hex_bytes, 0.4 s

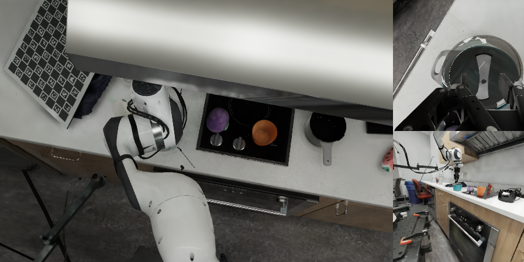R -110 1167 361, 0 100 0, -40 -1 92, 44. Camera 1269, 0 96 29, 100 0 0

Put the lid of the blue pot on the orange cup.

7FF7F47FE8047EB7FBF4B
